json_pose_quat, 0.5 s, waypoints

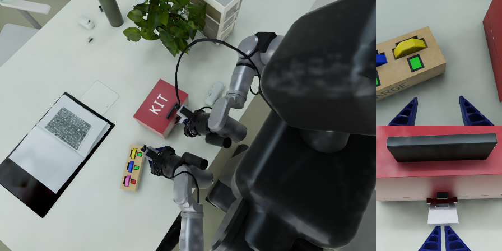R 313 -13 68, 63 4 -78, 5 -100 -1, 6. L 346 183 56, 73 4 -68, 5 -100 0, 49. Camera 154 190 918, 15 -22 -96, -83 -56 0
{"right": {"position": [0.313, -0.013, 0.068], "rotation": [0.011, -0.942, -0.023, -0.334], "gripper": 0.006}, "left": {"position": [0.346, 0.183, 0.056], "rotation": [0.011, -0.916, -0.021, -0.400], "gripper": 0.049}}

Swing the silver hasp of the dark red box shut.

{"right": {"position": [0.336, -0.013, 0.078], "rotation": [0.012, -0.927, -0.023, -0.373], "gripper": 0.007}, "left": {"gripper": 0.048}}
